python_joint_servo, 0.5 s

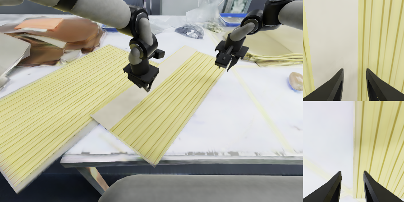R joints -76 36 -64 -56 -22 -41 -72, 599 -241 66, 10 -7 -99, 59 80 0, 31. L joints -105 25 -105 -82 115 48 1, 480 86 54, 17 -10 -98, -60 -80 -2, 31. Torso joints 439. Base. Camera 65 61 413, 69 0 -72, 1 -100 1
right.servo_j([-1.328, 0.620, -1.109, -0.975, -0.383, -0.717, -1.261])
right.gripper.move(0.031)
left.servo_j([-1.827, 0.437, -1.836, -1.428, 2.010, 0.834, 0.025])
left.gripper.move(0.031)
torso.move(0.439)
base.move(0.000, 0.000, 0.000)

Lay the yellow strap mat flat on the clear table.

right.servo_j([-1.321, 0.613, -1.109, -0.975, -0.398, -0.708, -1.261])
right.gripper.move(0.032)
left.servo_j([-1.827, 0.435, -1.837, -1.428, 2.012, 0.826, 0.025])
left.gripper.move(0.032)
